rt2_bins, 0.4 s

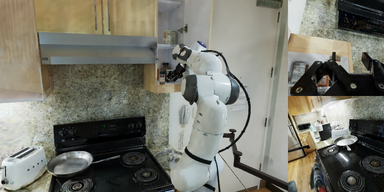R 540 -352 641, 73 2 -68, -1 100 2, 59. Camera -426 564 769, 81 -56 -18, -57 -82 0

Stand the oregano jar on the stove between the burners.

0 142 120 140 130 113 127 84
